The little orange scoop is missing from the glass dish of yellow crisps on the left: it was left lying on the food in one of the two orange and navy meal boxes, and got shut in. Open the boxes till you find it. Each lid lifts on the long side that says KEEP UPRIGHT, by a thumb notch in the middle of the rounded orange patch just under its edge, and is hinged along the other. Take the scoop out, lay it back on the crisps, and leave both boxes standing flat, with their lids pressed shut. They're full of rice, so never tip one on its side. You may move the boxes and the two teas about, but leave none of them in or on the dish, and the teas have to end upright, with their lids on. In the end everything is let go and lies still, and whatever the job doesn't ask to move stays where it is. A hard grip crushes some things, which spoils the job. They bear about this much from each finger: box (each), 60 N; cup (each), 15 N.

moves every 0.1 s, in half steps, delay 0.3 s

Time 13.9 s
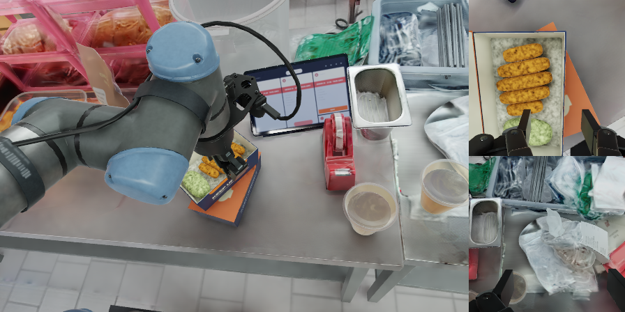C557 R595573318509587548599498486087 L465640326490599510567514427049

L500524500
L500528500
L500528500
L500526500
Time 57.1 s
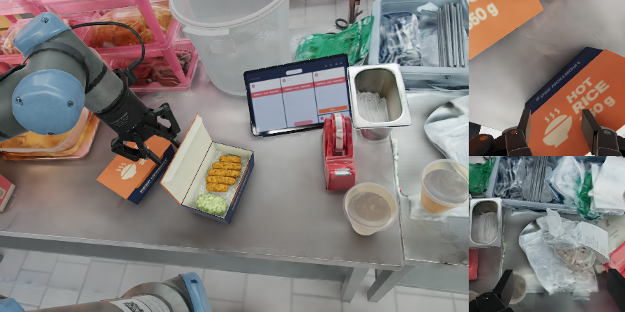C557 R595573318509587548599498486087 L443642334527596489589479542050

hold
hold
L504510497501500504500
L513536494502502516500
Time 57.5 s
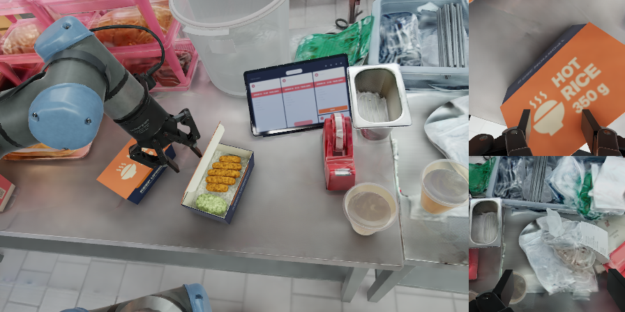C557 R595573318509587548599498486087 L446642332527596489589479542050

L525564489506502531500
L534580485512502541500
L538576485516500542500
L537562487519500536500
L527538490515500522500
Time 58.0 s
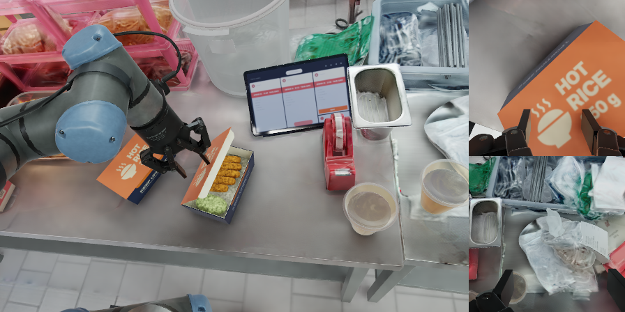C557 R595573318509587548599498486087 L450651331512599493591492540050

L511516494507500509500
L502504498
hold
hold
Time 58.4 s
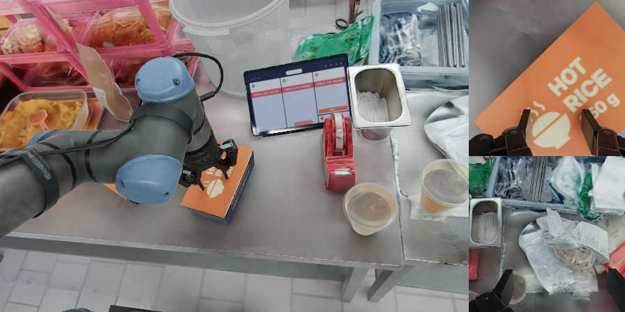C557 R595573318509587548599498486087 L455659329495600502592504540050

hold
L500502500
L500504500
L500504500
hold
L500504500
hold
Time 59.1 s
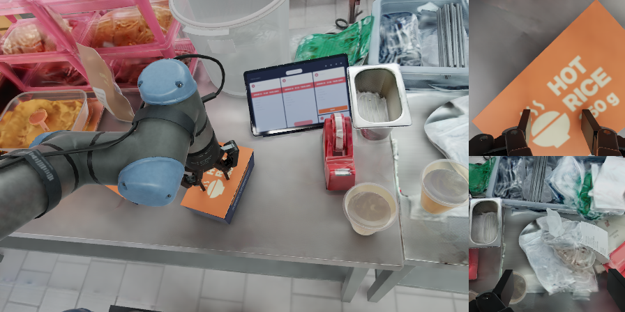C557 R595573318509587548599498486087 L455660329495600502591504540050

hold
hold
L500502500
hold
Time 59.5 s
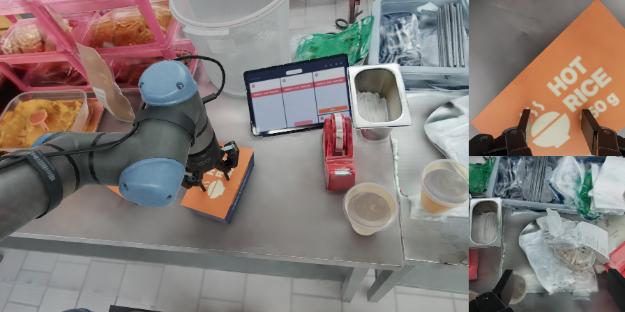C557 R595573318509587548599498486087 L455660329495600502591504540050

L500502500
L500502500
hold
hold
L500502500
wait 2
L500502500
hold
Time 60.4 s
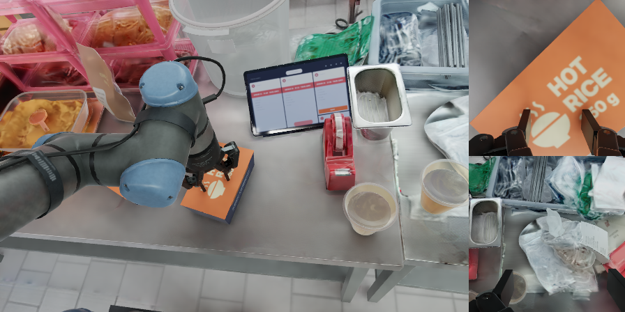C557 R595573318509587548599498486087 L455661329495600502591504540050

hold
L500500500
hold
L500498500
hold
L500486500
L500474500
L500428502502500500537
L500394502502500500537
L500366502502500500536
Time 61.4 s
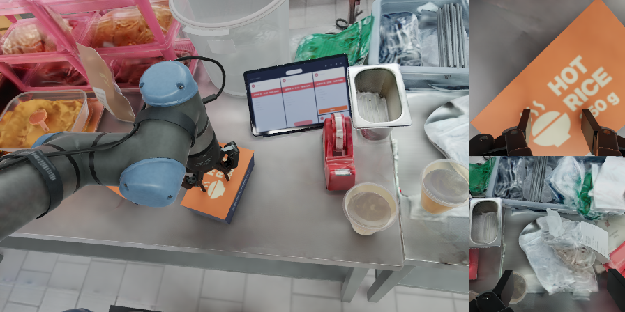C557 R595573318509587548599498486087 L455659329495600501591504540050

L500368500500500500523
L500374502500500500510
L500380502
L500428502
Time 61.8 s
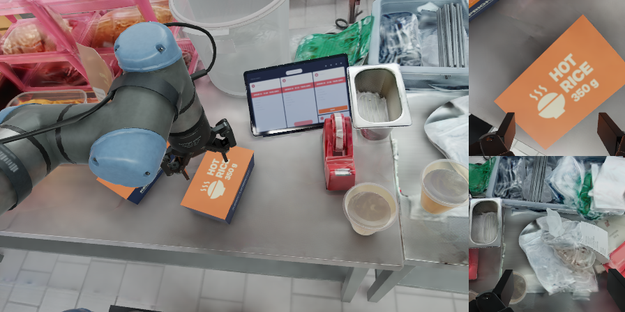C557 R595573318509587548599498486087 L455638329495600502591504540088

L500468500
hold
hold
hold
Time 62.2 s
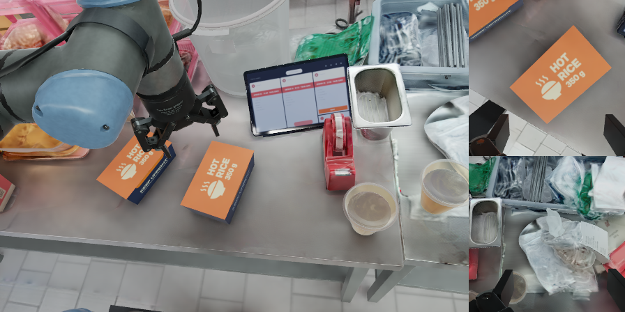C557 R595573318509587548599498486087 L455623329495600502591504540087

hold
hold
hold
hold
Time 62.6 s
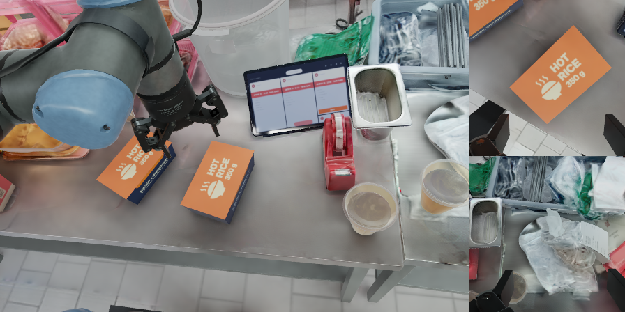C557 R595573318509587548599498486087 L455623329495600502591504540087

hold
hold
hold
hold
